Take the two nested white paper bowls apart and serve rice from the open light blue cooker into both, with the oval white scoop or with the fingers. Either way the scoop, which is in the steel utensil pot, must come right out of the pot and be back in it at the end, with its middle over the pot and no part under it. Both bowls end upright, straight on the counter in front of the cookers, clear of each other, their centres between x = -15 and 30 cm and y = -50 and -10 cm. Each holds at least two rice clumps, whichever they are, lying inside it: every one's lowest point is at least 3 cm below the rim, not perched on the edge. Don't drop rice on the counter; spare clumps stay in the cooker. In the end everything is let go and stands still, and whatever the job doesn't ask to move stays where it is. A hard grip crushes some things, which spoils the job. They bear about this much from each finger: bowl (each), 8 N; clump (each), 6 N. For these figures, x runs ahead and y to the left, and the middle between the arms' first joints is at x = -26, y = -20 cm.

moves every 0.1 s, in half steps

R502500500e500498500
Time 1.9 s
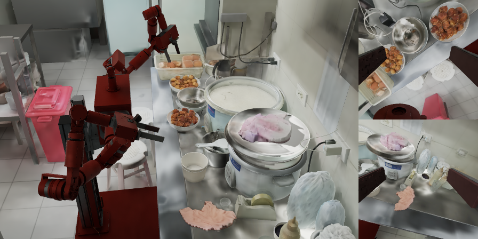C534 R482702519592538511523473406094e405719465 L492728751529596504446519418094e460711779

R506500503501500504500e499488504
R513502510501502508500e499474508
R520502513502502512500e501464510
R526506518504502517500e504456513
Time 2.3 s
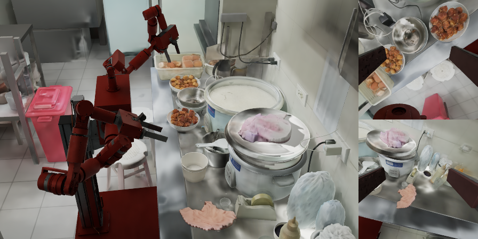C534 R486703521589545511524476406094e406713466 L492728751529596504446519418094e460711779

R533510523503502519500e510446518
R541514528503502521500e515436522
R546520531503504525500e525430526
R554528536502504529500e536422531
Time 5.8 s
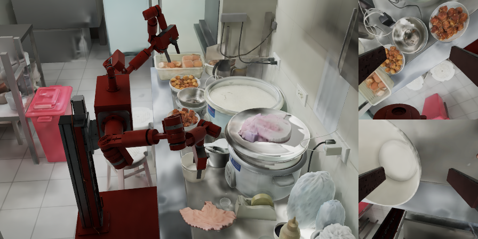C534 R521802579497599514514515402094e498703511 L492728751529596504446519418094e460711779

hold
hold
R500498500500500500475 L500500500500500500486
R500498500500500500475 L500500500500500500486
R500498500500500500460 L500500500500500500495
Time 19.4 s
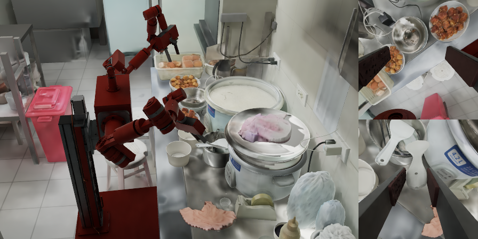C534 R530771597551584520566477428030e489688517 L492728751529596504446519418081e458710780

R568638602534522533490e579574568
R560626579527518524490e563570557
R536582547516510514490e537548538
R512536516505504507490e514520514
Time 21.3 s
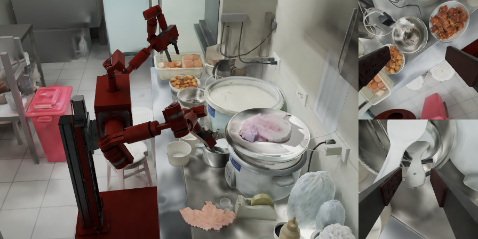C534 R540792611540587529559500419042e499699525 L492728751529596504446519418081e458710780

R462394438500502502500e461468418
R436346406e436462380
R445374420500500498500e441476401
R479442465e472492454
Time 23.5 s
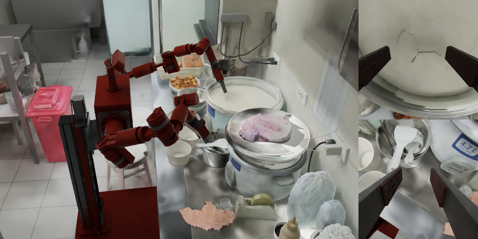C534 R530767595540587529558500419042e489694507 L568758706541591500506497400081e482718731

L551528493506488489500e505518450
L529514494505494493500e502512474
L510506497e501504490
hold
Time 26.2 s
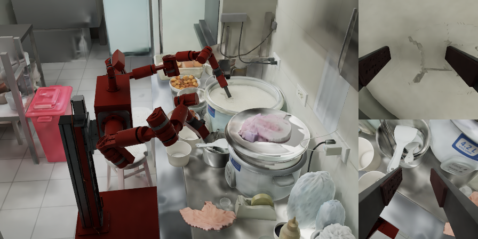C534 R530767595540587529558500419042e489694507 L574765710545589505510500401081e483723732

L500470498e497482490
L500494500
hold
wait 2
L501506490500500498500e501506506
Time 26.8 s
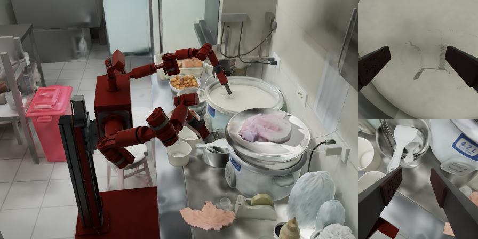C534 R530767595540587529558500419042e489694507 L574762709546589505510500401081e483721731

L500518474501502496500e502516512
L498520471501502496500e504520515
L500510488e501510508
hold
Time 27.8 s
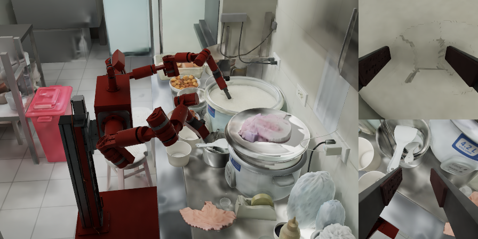C534 R530767595540587529558500419042e489694507 L574769708548588505510500400081e483725735

L500518514e499516520
L499504504
hold
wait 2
L500504500500500500495
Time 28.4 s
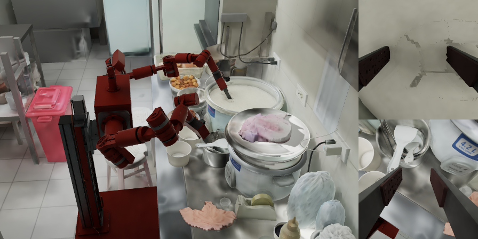C534 R530767595540587529558500419042e489694507 L574770709548588505510500401080e483727737

L500506498500500500495
L498504498500500500495
L498504500500500500495
L500506500500500500495
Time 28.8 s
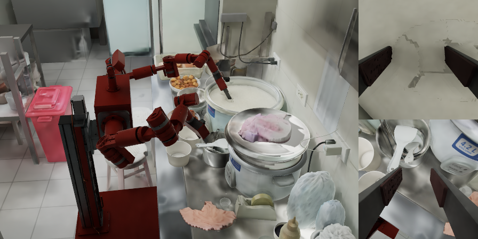C534 R530767595540587529558500419042e489694507 L574771709549587505510500401073e483727737

L500506500500500500495
L500506500500500500495
L498506498500502500495
L498506498500502500495
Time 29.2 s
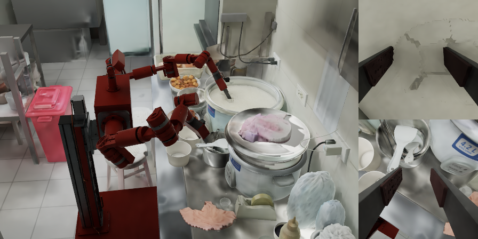C534 R530767595540587529558500419042e489694507 L574772710549587505511499401066e483728738

L500506500500500500495
L500506500500500502495
L498506498500500502495
L498504498500500500495
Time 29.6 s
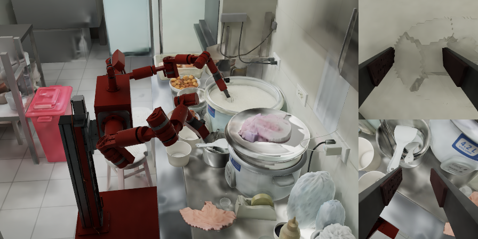C534 R530767595540587529558500419042e489694507 L574773710549587505510500401062e483729738

L498502498500500500495
L498502498500500500495
L500502500500500500508
hold
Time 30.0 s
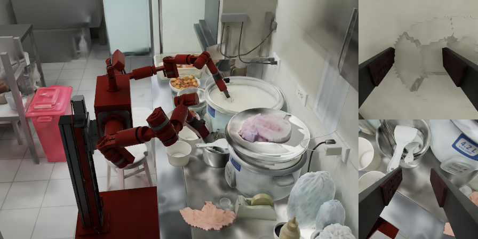C534 R530767595540587529558500419042e489694507 L574773710549587505510500401062e483729739

hold
L500474498497504495500e496492514
L498416500492512485500e487474547
L493370505489516476500e480462570
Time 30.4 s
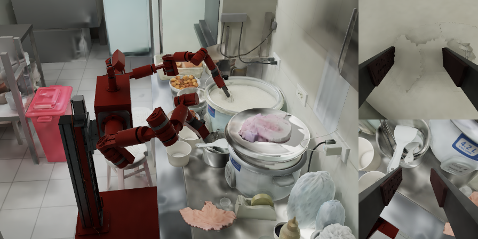C534 R530767595540587529558500419042e489694507 L573763709554584499504496400062e482727743

L493388509491512479500e480468556
L497448506495506489500e490486527
L499490504
hold
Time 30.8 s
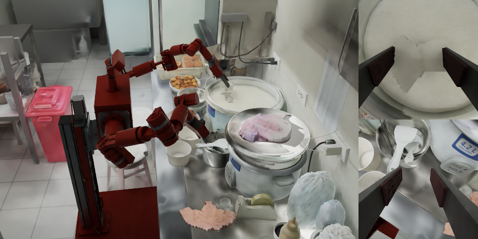C534 R530767595540587529558500419042e489694507 L572752709560580494499493400062e480723749

hold
hold
L493490465500506498500e502492488
L462472369503524496500e505474462
L410464265505546495500e504452430
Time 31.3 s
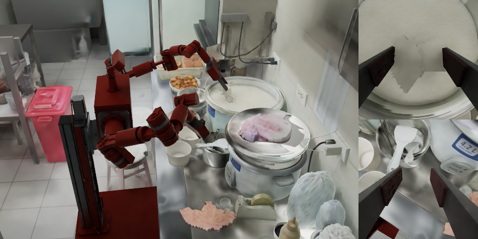C534 R530767595540587529558500419042e489694507 L566749691560579487487494401062e480720745

L346480212509560495500e499438409
L393496328508538497500e496462441
L367522350514538500500e491462434
L286560311523552505500e481446402
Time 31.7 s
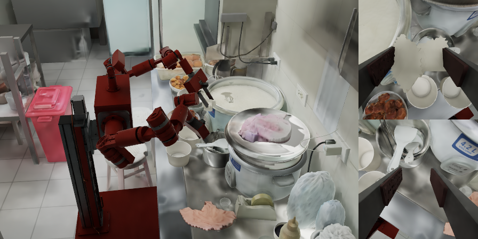C534 R530767595540587529558500419042e489694507 L533752645553581474453502412062e479710729

L258592337531554508500e473446393
L309592419531540506500e471460417
L385564468522522505500e481478451
L459524492508508501500e493492481
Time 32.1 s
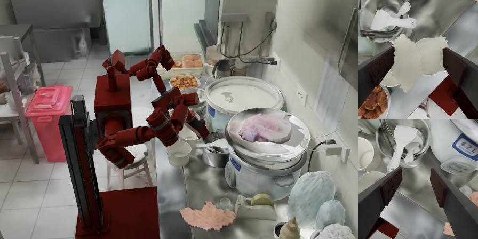C534 R530767595540587529558500419042e489694507 L499767628542588477432514428062e475702713

L494504499
hold
hold
hold
L507526495499498504500e507516495
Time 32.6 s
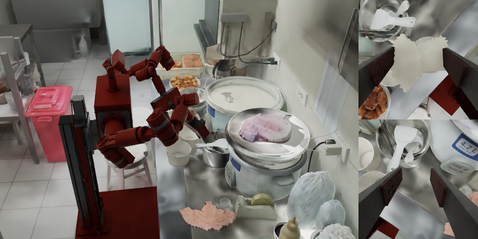C534 R530767595540587529558500419042e489694507 L499768629542588477432514428062e475704712

L518596484500494516500e523558483
L519674476500490526500e534604470
L504714474500492528500e531628464
L485700476501496524500e519622466
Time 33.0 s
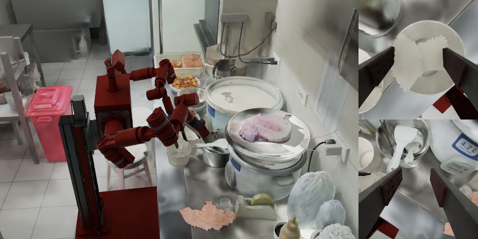C534 R530767595540587529558500419042e489694507 L503804624529594480435503424062e480722707

L482630485502498516500e506580475
L487552494501500508500e502532488
L496508497
hold
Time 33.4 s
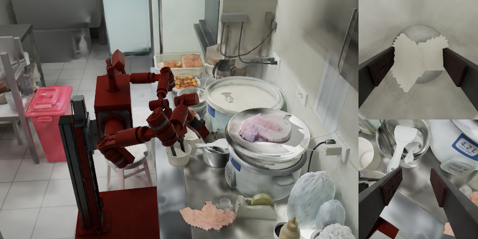C534 R530767595540587529558500419042e489694507 L500816623523595480435500424062e481731705

hold
hold
L500500500500500500527
L500500500500500500527
L500500500500500500512
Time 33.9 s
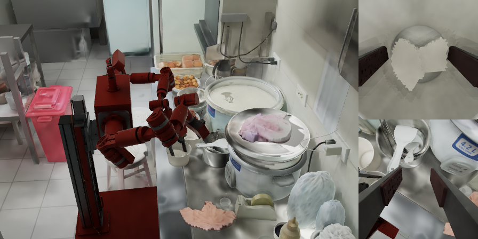C534 R530767595540587529558500419042e489694507 L500816623523595480435500424089e481731705

hold
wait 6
L502472500501498496500e498486500
L504420503499494490500e495460503
L504412503499494490500e495456503
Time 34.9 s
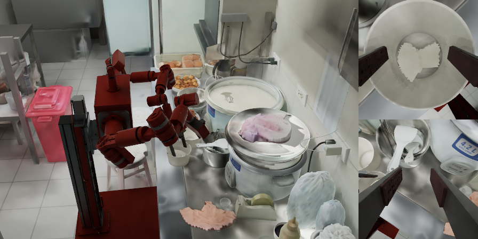C534 R530767595540587529558500419042e489694507 L501805623527594480437502422089e481727705

L502458500e496478501
L502492502
hold
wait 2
L564446533499486492500e502476527
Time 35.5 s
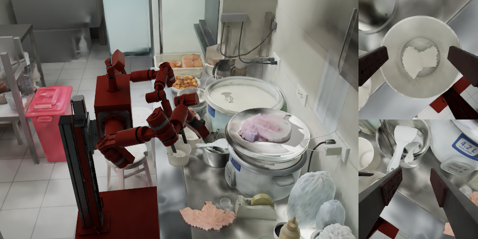C534 R530767595540587529558500419042e489694507 L503800624530593481439503421089e480722707

L685316623495456475500e500424585
L641352601495464479500e499440568
L627318635491460481500e487430581
L614300651488458482500e480426584
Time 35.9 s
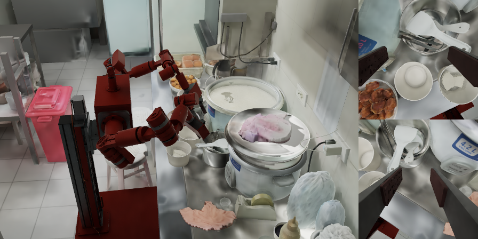C534 R530767595540587529558500419042e489694507 L535762651549586488467506406089e479710721

L559384587493476489500e485460546
L506482513
hold
hold
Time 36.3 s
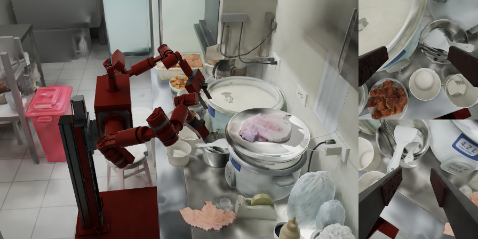C534 R530767595540587529558500419042e489694507 L539753658552585490473506404089e478706727

hold
L522498513492494499500e504512513
L584496552478478499500e515538536
L642508613468460500500e523568556
L659536666465450501500e521584566
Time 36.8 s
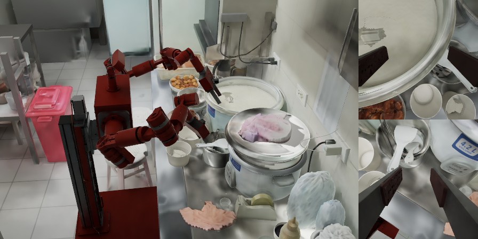C534 R530767595540587529558500419042e489694507 L560754674555582486493488401089e481715733

L634560682473450502500e514580560
L582554639486464502500e507556539
L528524556496486501500e502522514
L505506509
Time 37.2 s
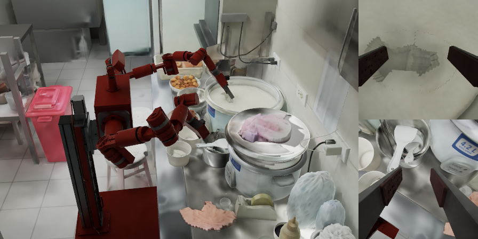C534 R530767595540587529558500419042e489694507 L575763697556582491514479403089e482726741

hold
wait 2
L505514477e504506482
L510542431500502500500e509520451
L509548422e510522445
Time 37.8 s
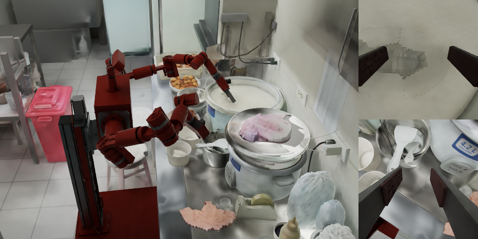C534 R530767595540587529558500419042e489694507 L577767688557582490513479403089e483727736

L502526460e504512472
L499506490
hold
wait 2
L502508500508502501500e500498484
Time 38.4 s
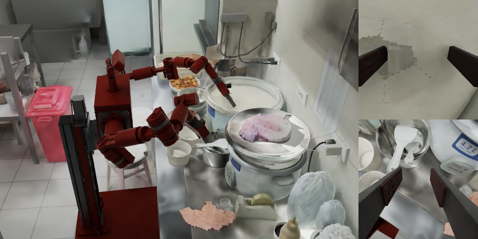C534 R530767595540587529558500419042e489694507 L577769685557582491513480403089e484728730

L502522498524500503500e500492443
L500524500534498505500e496490413
L498512498528500504500e494492426
L499502496512500502500e497496467
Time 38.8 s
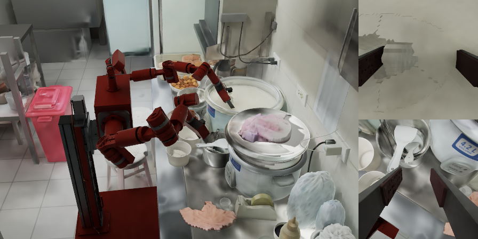C534 R530767595540587529558500419042e489694507 L577774685554584506513499401089e483727719

hold
hold
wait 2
L500500502500500500495
L499500504500500500495
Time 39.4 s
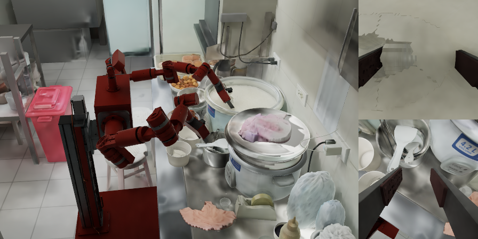C534 R530767595540587529558500419042e489694507 L577774685554584507513500401085e483727717

L499500506500500500495
L499500504500500500495
L499500504500500500495
L500500502500500500495
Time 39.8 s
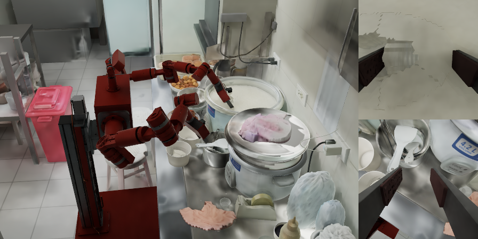C534 R530767595540587529558500419042e489694507 L577774685554584507513500401079e483727718

L502500500500500500495
L502500500500500500495
L500500500500500500495e499494508
L500500500500500500495e499494508
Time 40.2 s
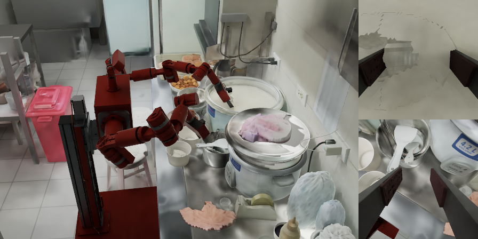C534 R530767595540587529558500419042e489694507 L577774685553584507513500401073e483726718

L500498498500500500495
L500500500500500500495
L500500500500500500495
L500500502500500500495
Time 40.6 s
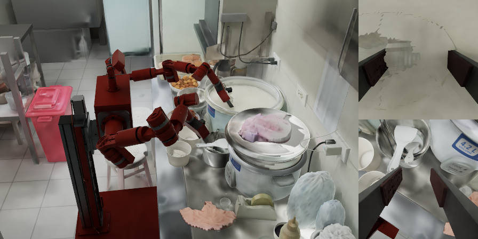C534 R530767595540587529558500419042e489694507 L577774685553584507513500401068e483726718

L500500500500500500495
L500500500500500500495
L500500500500500500495
L500500500500500500508
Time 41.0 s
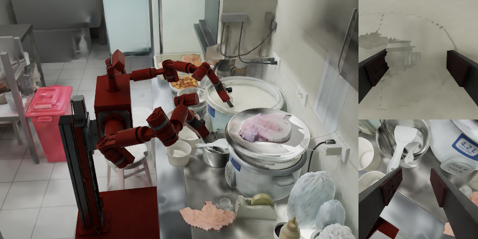C534 R530767595540587529558500419042e489694507 L577774686553584507513500401066e483726719

hold
L500494500498504498500e502500514
L500476500499514494500e502496541
L502452502497524490500e501494563
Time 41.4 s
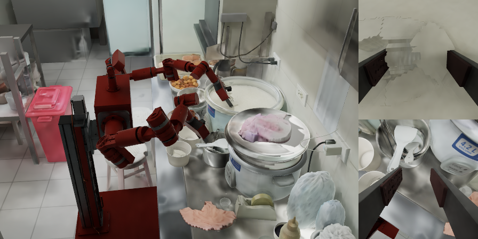C534 R530767595540587529558500419042e489694507 L576771685556583502505499400066e483726725

L499428504496528483500e497494576
L495414509497528479500e495494580
L492418511497524479500e492496570
L495442509498514486500e494498546
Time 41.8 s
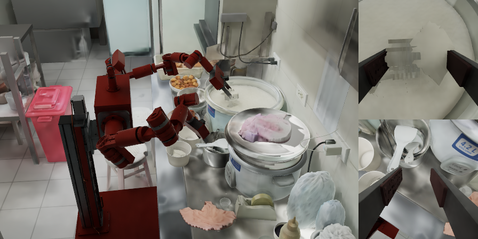C534 R530767595540587529558500419042e489694507 L575755686566574489486497401066e483725739

L497478504501504494500e498498516
L500496502
hold
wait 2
L491496489498504500500e500496502
